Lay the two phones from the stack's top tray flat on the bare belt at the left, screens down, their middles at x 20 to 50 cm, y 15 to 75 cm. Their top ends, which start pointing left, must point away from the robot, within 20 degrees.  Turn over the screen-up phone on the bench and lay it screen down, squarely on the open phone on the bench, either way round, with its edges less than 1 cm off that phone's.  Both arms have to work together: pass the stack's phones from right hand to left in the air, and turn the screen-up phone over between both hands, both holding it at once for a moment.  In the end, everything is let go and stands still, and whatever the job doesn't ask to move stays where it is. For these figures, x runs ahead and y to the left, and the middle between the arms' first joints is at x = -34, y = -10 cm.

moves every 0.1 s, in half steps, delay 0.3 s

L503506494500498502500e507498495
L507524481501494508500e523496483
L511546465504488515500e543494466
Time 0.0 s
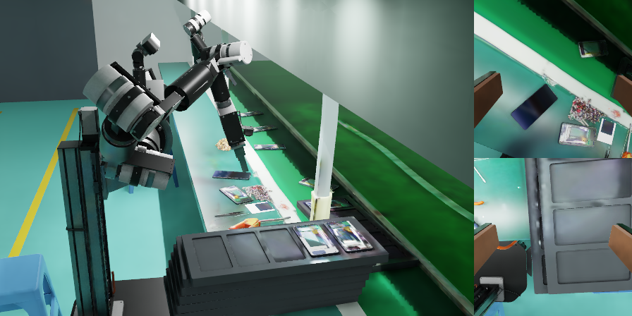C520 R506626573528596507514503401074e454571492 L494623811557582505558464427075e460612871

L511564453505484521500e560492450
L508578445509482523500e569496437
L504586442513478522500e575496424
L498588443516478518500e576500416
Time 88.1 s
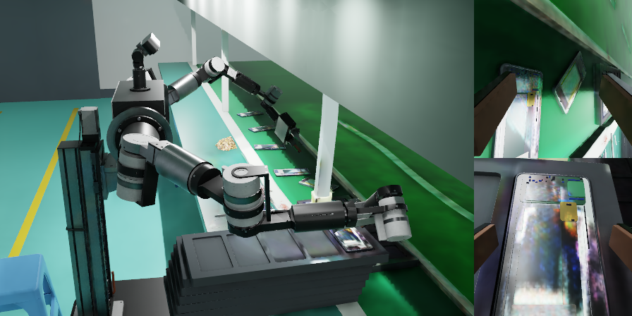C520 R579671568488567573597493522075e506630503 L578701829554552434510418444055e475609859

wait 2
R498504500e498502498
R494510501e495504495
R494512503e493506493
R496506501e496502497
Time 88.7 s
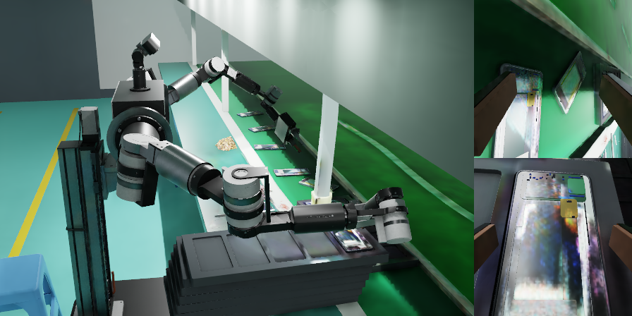C520 R579672568489567573597493522075e505630502 L578701829554552434510418444055e475609859

hold
hold
hold
hold
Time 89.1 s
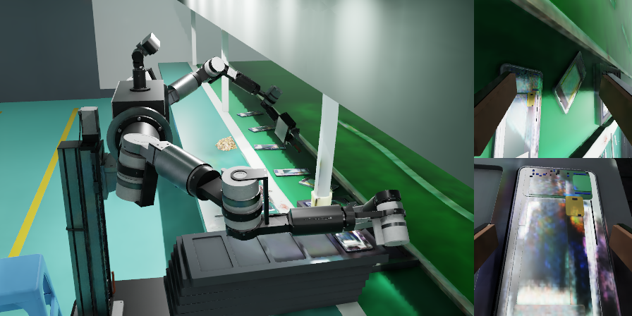C520 R578673568488567573597493522075e505631502 L578701829554552434510418444055e475609859

R500502500
R500504500
hold
R500504500
hold
R500504500
R500504500
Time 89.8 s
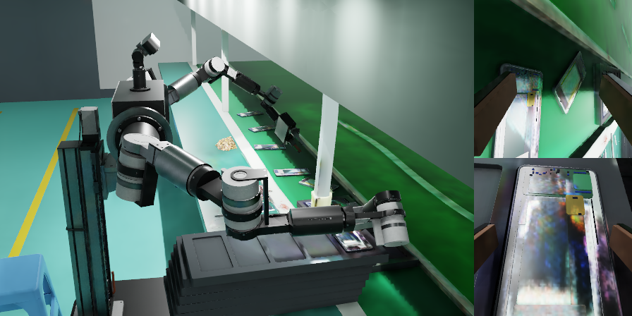C520 R578674568489567573597493522075e505631502 L578701829554552434510418444055e475609859

R500504500
R500504500
R500504500
R500500500
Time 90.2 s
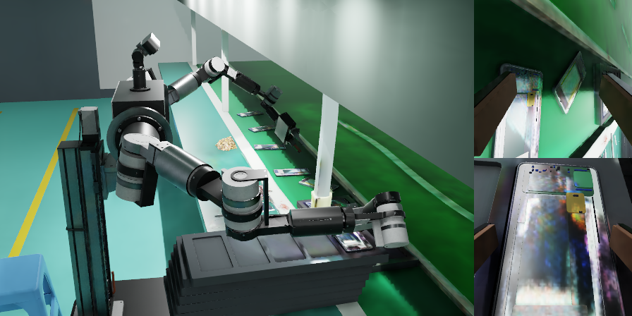C520 R578674569489567573597493522075e505631502 L578701829554552434510418444055e475609859

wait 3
R502502500
R504502501
R506500501
R506500501
R504502501
hold
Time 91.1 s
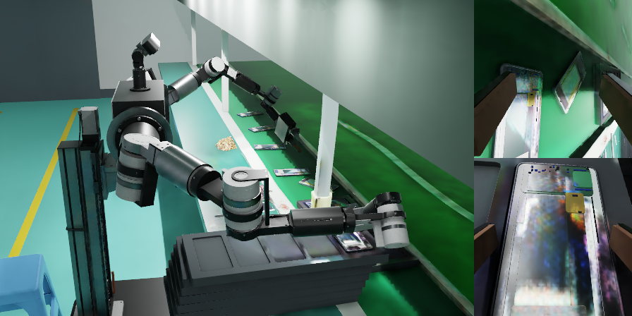C520 R579674569488567573597493522075e505632502 L578701829554552434510418444055e475609859

R504502501500500502500
R504502501499500504500
R504502501499500506500
R504504501
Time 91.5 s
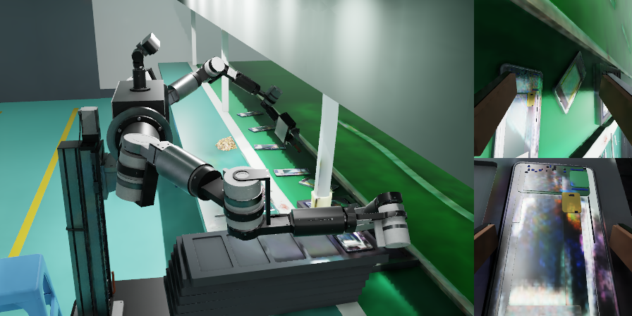C520 R579674569488567573597494522075e506632503 L578701829554552434510418444055e475609859

R504504503497500504500
R502504500497500506500
R502506500
R502504500
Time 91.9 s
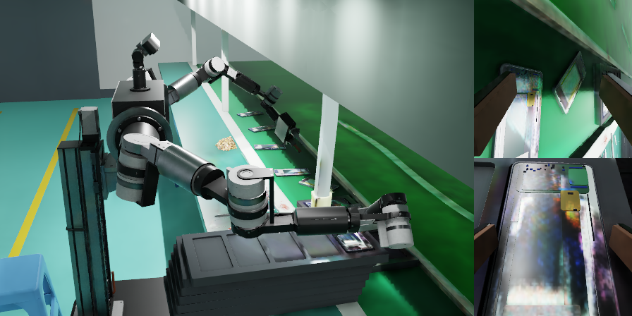C520 R580675569485567573598498522075e508631505 L578701829554552434510418444055e475609859

R500504500500500500483
R500504500500500500483
R500502500500500500486
R498498498500500500486
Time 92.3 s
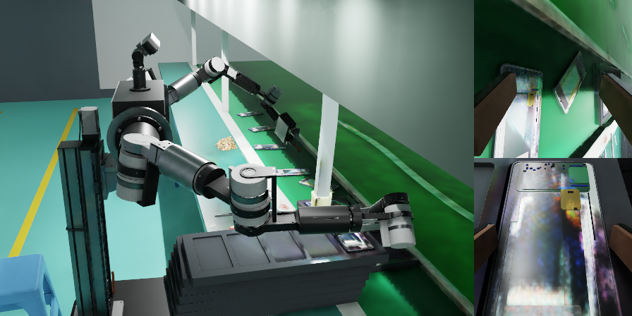C520 R580675569484567573598499522073e509631506 L578701829554552434510418444055e475609859

R498500498500500500486
R500500500
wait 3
R500488500
R500476500
R462454497
R422438493
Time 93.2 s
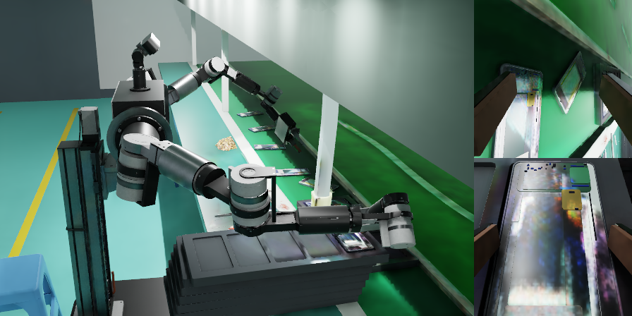C520 R580674569484567573598499522073e507630504 L578701829554552434510418444055e475609859

R411434489
R411432489
R450460493
R490490497
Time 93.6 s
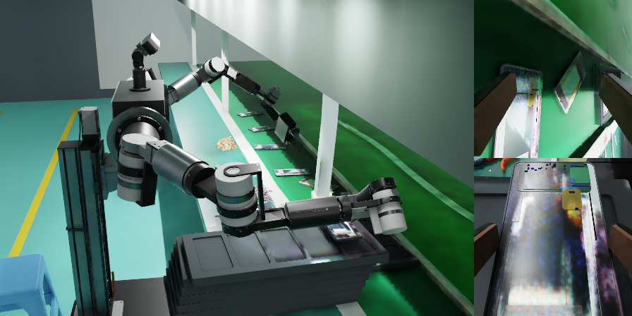C520 R567662568484567573598499522073e500627497 L578701829554552434510418444055e475609859

hold
hold
R497502508498500502490e504500503
R486510530493498505490e513502510
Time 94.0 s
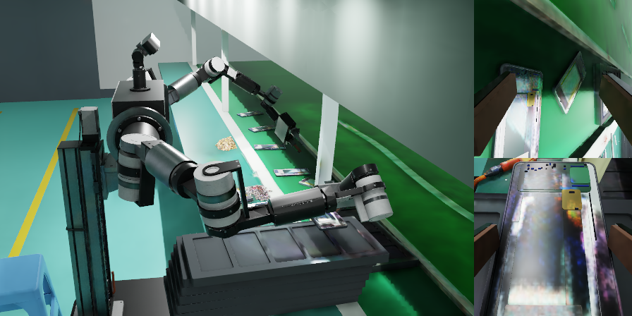C520 R561657567484567573598499522073e494625492 L578701829554552434510418444055e475609859

R474520559487494508490e524506517
R460528581482490512490e537508527
R446532597478490511490e542512534
R435534606475490509490e545514541
R426536607473490504490e548516547
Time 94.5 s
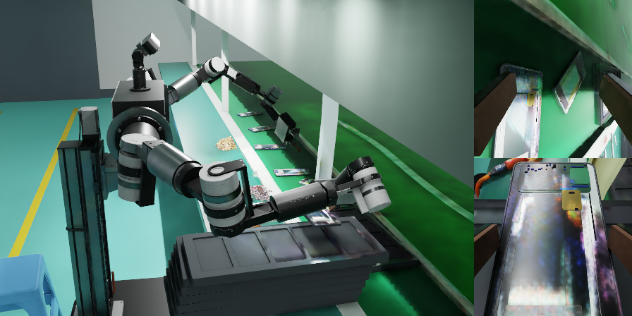C520 R555661579477572565596508525073e498626496 L578701829554552434510418444055e475609859

R421536604474492500490e549516551
R418534598476492497490e547516553
R417530587479494493490e545518555
R423526576483496492490e539518552
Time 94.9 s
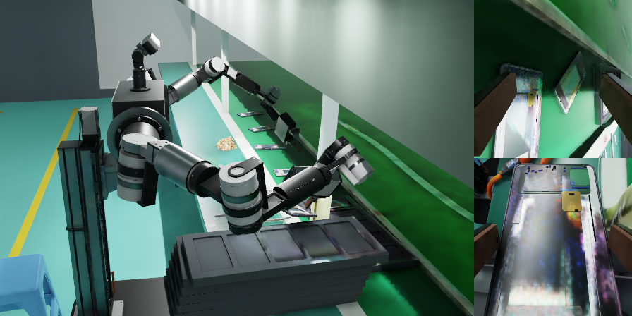C520 R540669601471583548595517528073e508629505 L578701829554552434510418444055e475609859

R433522563487496490490e534514547
R443516549491498491490e527512540
R457510534495500493495e518510529
R475506521e512506518
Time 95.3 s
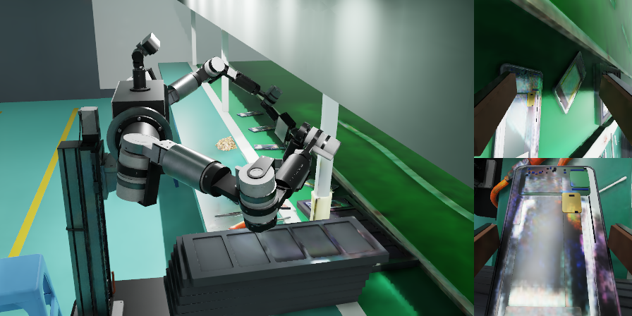C520 R523675618475590535595515528063e516633515 L578701829554552434510418444055e475609859

R491502509e505502507
hold
hold
hold
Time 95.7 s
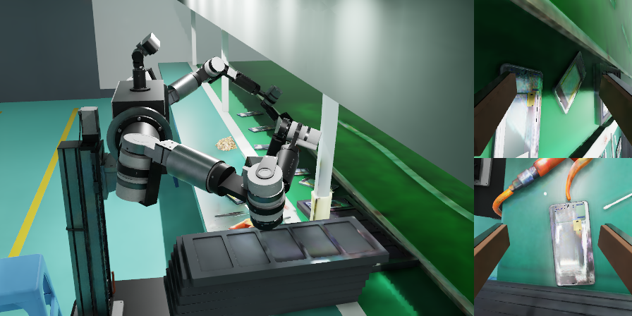C520 R517677623478592533595513528060e519634520 L578701829554552434510418444055e475609859

hold
R504500503e502500502
R510502514500508498500e505498507
R520504527501516496500e508498513
R529504538501522496500e513498520
R537504552503530496500e516498527
